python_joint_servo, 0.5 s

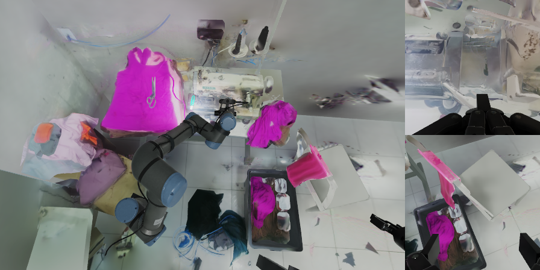R joints -73 -55 -112 -76 83 15, 378 -536 409, 47 1 -88, -1 -100 -1, 88. L joints -106 -119 -94 -24 111 -30, 715 236 161, 58 21 -79, 34 -94 0, 0. Camera 100 116 1325, 34 14 -93, 39 -92 0
right.servo_j([-1.281, -0.959, -1.958, -1.320, 1.448, 0.257])
right.gripper.move(0.088)
left.servo_j([-1.842, -2.081, -1.641, -0.421, 1.940, -0.526])
left.gripper.move(0.000)

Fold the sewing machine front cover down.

left.servo_j([-1.817, -2.154, -1.578, -0.405, 1.926, -0.505])
